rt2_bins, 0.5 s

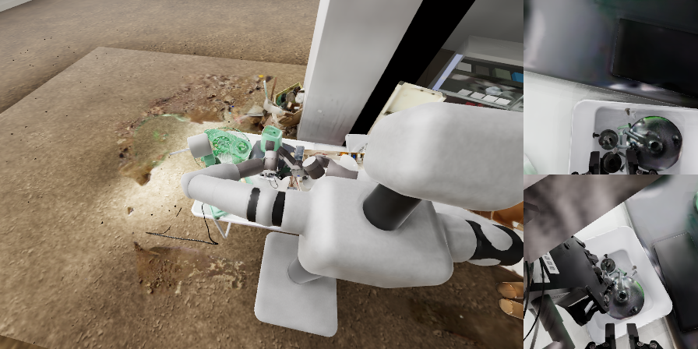R 383 228 46, 25 62 -75, 91 -41 -3, 10. L 388 302 19, 36 14 -92, 7 -99 -12, 24. Camera -181 208 891, 54 10 -84, 18 -98 0

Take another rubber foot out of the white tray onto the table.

0 128 128 128 128 128 128 221 128 128 127 128 126 128 220
